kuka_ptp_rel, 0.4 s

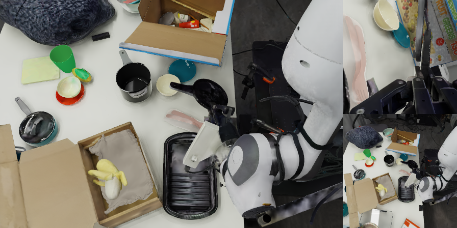R joints 27 20 19 -137 -58 93 -79, 368 88 109, 25 -90 -35, -36 -43 83, 10. Camera 438 498 854, 6 -46 -89, -100 -7 -3

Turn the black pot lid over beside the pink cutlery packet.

PTP_REL {A1 2.35, A2 -0.40, A3 -2.37, A4 -0.18, A5 0.21, A6 0.70, A7 44.68}
GRIP(0.3)
